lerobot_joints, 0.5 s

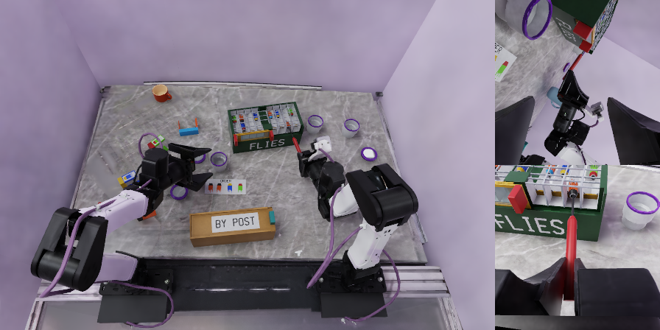R joints 15 103 21 75 -2 0, 393 -194 88, 95 29 -14, 29 -96 0, 12. L joints -17 77 28 21 19 -99, 326 116 146, 71 -55 -44, 52 -1 85, 82. Camera -164 16 965, 51 -3 -86, -1 -100 2
{"right_j1.pos": 14.5, "right_j2.pos": 103.4, "right_j3.pos": 20.5, "right_j4.pos": 74.9, "right_j5.pos": -1.7, "right_j6.pos": -0.2, "right_grip.pos": 13, "left_j1.pos": -16.5, "left_j2.pos": 77.0, "left_j3.pos": 27.7, "left_j4.pos": 21.3, "left_j5.pos": 18.6, "left_j6.pos": -98.5, "left_grip.pos": 94}

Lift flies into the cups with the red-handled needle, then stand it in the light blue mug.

{"right_j1.pos": 14.6, "right_j2.pos": 103.3, "right_j3.pos": 19.9, "right_j4.pos": 76.4, "right_j5.pos": -1.5, "right_j6.pos": -0.1, "right_grip.pos": 0, "left_j1.pos": -16.5, "left_j2.pos": 77.0, "left_j3.pos": 27.7, "left_j4.pos": 21.3, "left_j5.pos": 18.6, "left_j6.pos": -98.5, "left_grip.pos": 94}
